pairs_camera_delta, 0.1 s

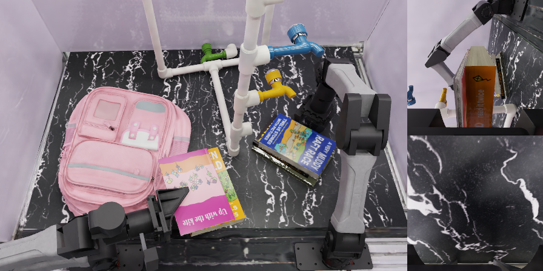R 325 -8 1085, -7 61 79, 80 51 -32, 51. L -48 138 798, 94 -19 27, -12 55 82, 30. Camera 953, -3 -51 -86

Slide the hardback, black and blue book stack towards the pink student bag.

R: position x=-12 y=+22 z=-22 rotation rx=-3.9 ry=-0.9 rz=+2.6 grip=-1 | L: position x=+0 y=+0 z=+0 grip=-30
